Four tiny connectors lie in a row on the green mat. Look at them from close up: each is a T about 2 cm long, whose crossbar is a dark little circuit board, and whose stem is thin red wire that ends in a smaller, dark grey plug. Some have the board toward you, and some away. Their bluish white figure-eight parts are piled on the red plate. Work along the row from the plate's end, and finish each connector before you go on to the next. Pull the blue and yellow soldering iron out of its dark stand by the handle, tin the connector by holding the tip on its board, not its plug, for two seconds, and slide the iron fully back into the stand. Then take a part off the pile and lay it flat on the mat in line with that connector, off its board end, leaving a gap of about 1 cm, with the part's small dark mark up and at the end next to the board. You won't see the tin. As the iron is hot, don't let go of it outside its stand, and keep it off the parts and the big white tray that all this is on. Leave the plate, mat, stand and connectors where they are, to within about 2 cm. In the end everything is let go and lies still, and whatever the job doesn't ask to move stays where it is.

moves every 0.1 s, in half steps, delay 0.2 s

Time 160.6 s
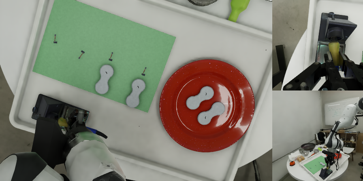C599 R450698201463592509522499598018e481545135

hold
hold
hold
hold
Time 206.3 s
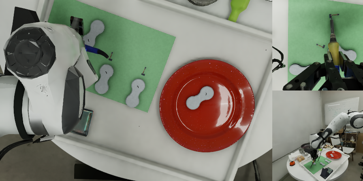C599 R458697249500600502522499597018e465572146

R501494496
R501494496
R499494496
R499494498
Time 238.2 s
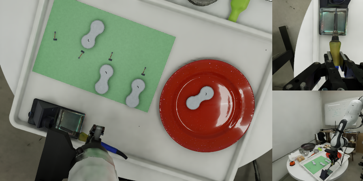C599 R464694192483599503528502596018e474537127

R498502505
R499502504
R499502504
R499502504
R499502504
R499504503
R499504503
R500504500
R500504500
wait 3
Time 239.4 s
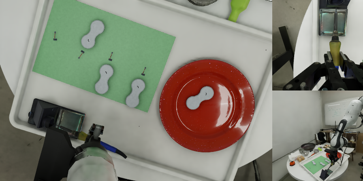C599 R464694192483599503528502596018e474537127

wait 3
R496500501500498500490
R491502503
R487504505501496502490
R483506506
R481506507
R479506506499496503490
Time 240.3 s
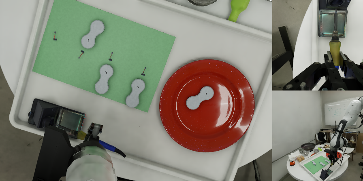C599 R463695193483599503528501596018e474538127

R479506506
R478504504501496502490
R484504504
R485502501
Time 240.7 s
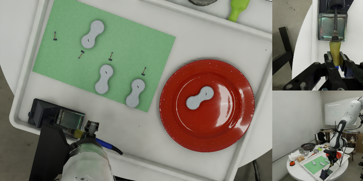C599 R461695194483598503526502596018e473539128

R490502502
R492502501
R492502501
R492502501
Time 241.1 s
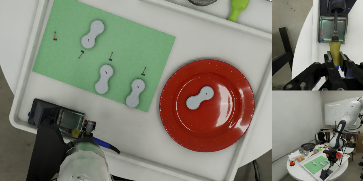C599 R460696194483598503525502597018e472539128

R492502501
R492500503501498502490
R497500503
hold
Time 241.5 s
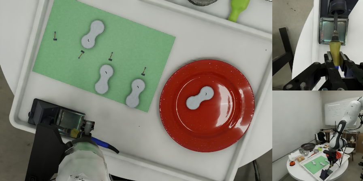C599 R459696194482598503525502597018e472539128

hold
hold
hold
hold
hold
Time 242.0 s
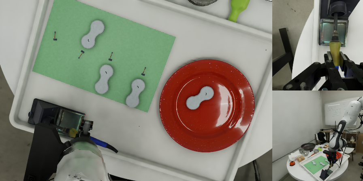C599 R458696194482598503525502597018e472539129

hold
hold
hold
hold
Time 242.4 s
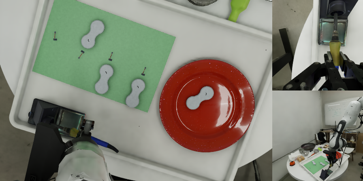C599 R459696194482598503525502597018e473539129

hold
hold
R496502501
R492502501
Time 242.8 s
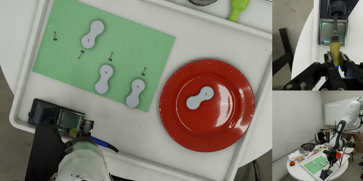C599 R458696194481598503524502597018e473539129

R488504502
R486504503500498500490
R487506505
R487506505
R491504503
R492504503
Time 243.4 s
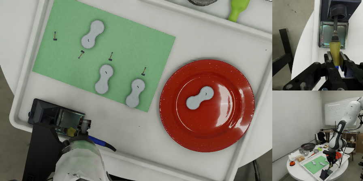C599 R457696195481598503523502597018e473540129

R496502501
hold
hold
hold
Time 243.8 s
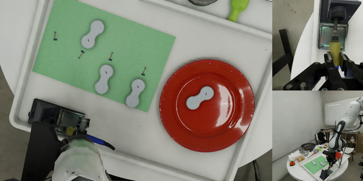C599 R456697195481598503523502597018e472540130

hold
hold
hold
hold
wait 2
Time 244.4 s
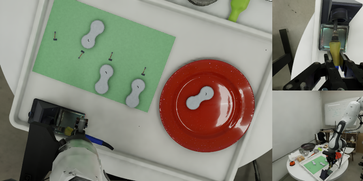C599 R455697195481598502522502597018e472540130

hold
hold
hold
hold
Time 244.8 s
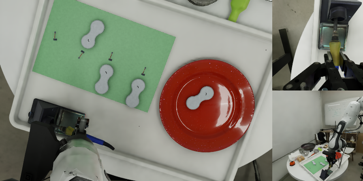C599 R456697195481598503523502597018e472541130

R496500499
R492502503501498502490
R489502504
R487504505
R484504504
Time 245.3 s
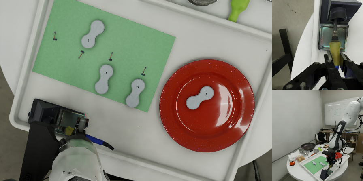C599 R456697195481598503523502597018e471541130

R484504504501496502490
R488504502
R490502502
R491502499
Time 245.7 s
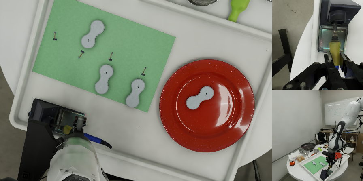C599 R454697196481598503522502597018e471541130

R493502498
R493502498
R493502498
R496502499
hold
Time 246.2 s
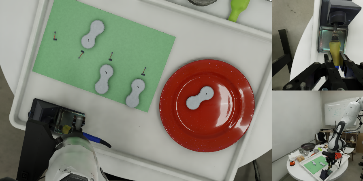C599 R454697196481598503522502598018e471541130

hold
hold
hold
hold
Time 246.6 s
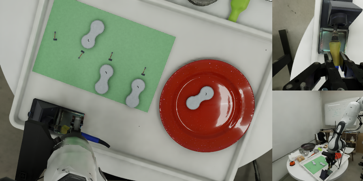C599 R453698196481598503522502598018e471542130

hold
hold
hold
hold
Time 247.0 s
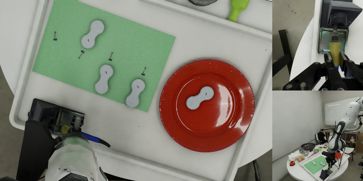C599 R453698196481598503521502598018e471542130

R496500501
R492500503
R487502505
R482502504501498502490
R479504506
R479504506
R479504507
R479506506501498502490
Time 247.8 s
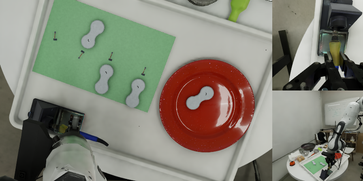C599 R451698197480598503520502598018e471542131

R481504505
R481504505
R487502505
R491502503
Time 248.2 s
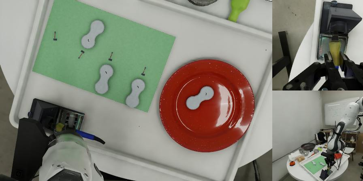C599 R449698197479598503519501598018e470543131

R492502503
R494500500
R494500500
R494500500
R494500500
R496500499
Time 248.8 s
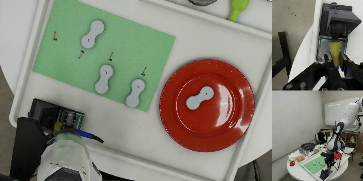C599 R448699198479598503519501598018e470543132

hold
hold
hold
hold
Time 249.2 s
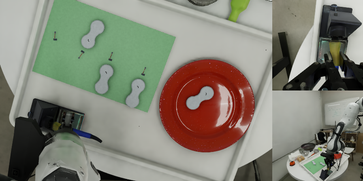C599 R447699198479598503519501598018e470543132

R504500499500500500540
R504500499500500500540
R504500499500500500540
R502500499500500500540
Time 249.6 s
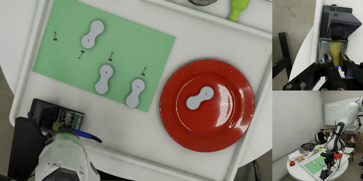C599 R447699198479598503519501598023e470544132

R502500499500500500540
R502500499500498500536
R502500499500498500527
R502500499500498500519
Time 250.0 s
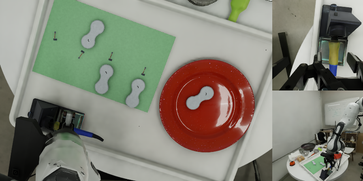C599 R448699198479598503519501598058e470544132

R500500500500498500510
hold
hold
hold
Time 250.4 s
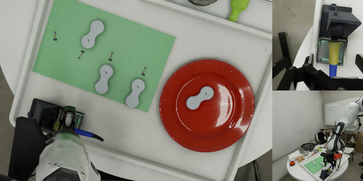C599 R448699198479598503519501598082e470544132

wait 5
R504488499
R506478498
R506446500499502498500
R504416501499502496500
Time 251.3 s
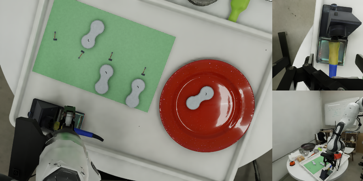C599 R448699198479598503519501598082e470543131

R464422511496510484500
R422440520492516473500
R399476519492520467500
R390508525492520467500
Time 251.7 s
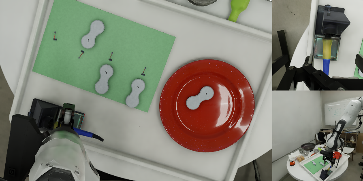C599 R448692201483598503520501598082e466541128

R425538521495516474500
R464560524497514480500
R499558522498510488500
R516546520497508492500
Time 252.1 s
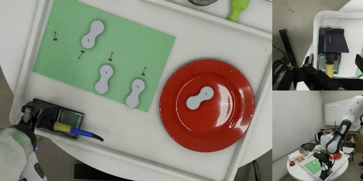C599 R431690202496600501526501596082e453543123

R514526516498506494500
R505512513
R499504509
R498502505
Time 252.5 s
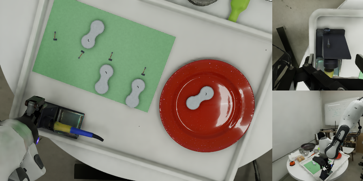C599 R432697204500600500528500596082e448548126

R499504503
R499504503
R501506502
R501506502
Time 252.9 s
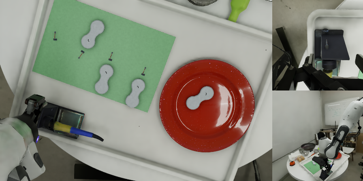C599 R432697204500600500529500596082e448549126

R500506500
R500504500
hold
hold
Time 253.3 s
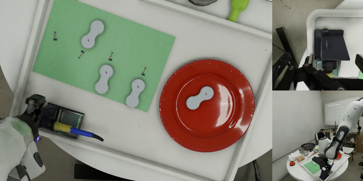C599 R432698204500600500529500596082e448549126

hold
R499502503500502500460
R498502501500502500460
R498502501501500502460
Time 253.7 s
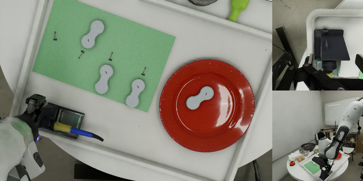C599 R432698205501600500530500595080e448549126

R497502499501500502460
R497500499501500502460
R498500501500500500460
R498500501500500500460
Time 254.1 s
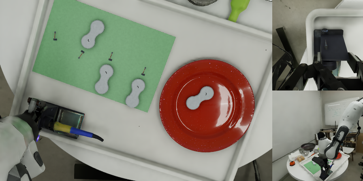C599 R432698205501600500530500595055e448550127

R498500501500500500460
hold
hold
hold
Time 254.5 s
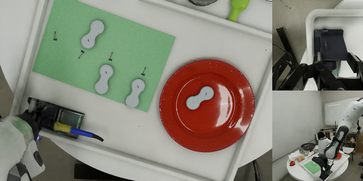C599 R432698205501600499531501595055e448550127

hold
R503500501
R506500504
R511500507
R516500509500502500490
R519500510
R523502511502504499490
R523502511
R523502511
R523502511502502499490
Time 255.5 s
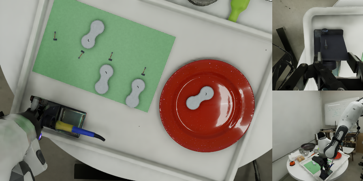C599 R434698206500600499532501595054e449550127

R523502511
R523502511502502499490
R521502512
R518502508
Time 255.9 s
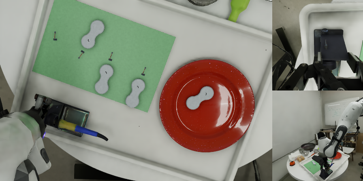C599 R436698207500600499533501594054e450550128

R513502508
R510502505
R508502505
R508502504
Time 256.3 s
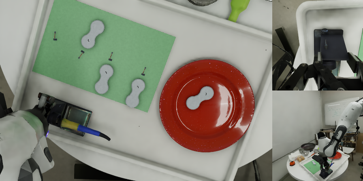C599 R438698207500600499534501594054e451550128

R508502504
R508502504
R508502504
R508502504
R506502504
R503502503
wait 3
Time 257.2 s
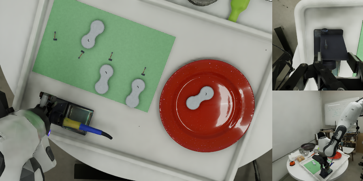C599 R439698208501600500534500594054e451550129

R498502501500502500518
R498502501500502500518
R498502501500502500518
R495500498500502500511
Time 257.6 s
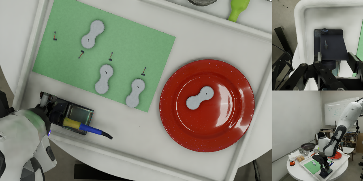C599 R439698208501600500534500594057e451550129

R490496497
R489492498
R493492498
R497492497
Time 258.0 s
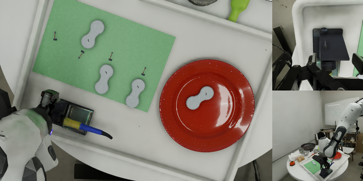C599 R439699208501600500534500594071e450551129

R501494496
R501494496
R501496496
R501496496
R500484494
R500472494
R504442494498498501500
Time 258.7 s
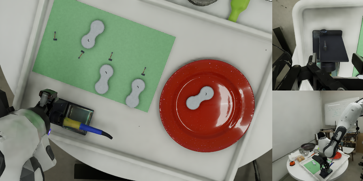C599 R439699209501600501534499594071e450550129

R508416493
R553420494498484501500
R597434493497472499500
R640464492497460499500
